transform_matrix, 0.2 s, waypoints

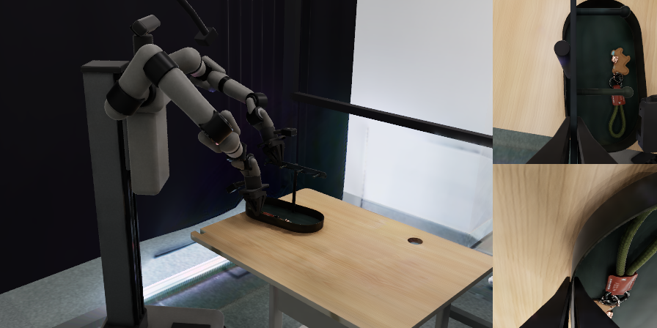R 336 68 41, 15 -16 -98, 49 87 -7, 3. L 407 195 182, 39 -31 -87, -53 -85 6, 6. Camera 472 -1756 889, -9 94 -34, 100 10 0
right matrix: -0.861 0.485 0.152 0.336 0.463 0.872 -0.159 0.068 -0.210 -0.066 -0.975 0.041; gripper: 0.003
left matrix: 0.753 -0.528 0.393 0.407 -0.433 -0.847 -0.308 0.195 0.495 0.061 -0.867 0.182; gripper: 0.006

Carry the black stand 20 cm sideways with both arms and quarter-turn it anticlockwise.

right matrix: -0.861 0.485 0.153 0.338 0.465 0.873 -0.148 0.070 -0.205 -0.056 -0.977 0.039; gripper: 0.000
left matrix: 0.756 -0.522 0.396 0.409 -0.433 -0.851 -0.297 0.199 0.492 0.053 -0.869 0.180; gripper: 0.020
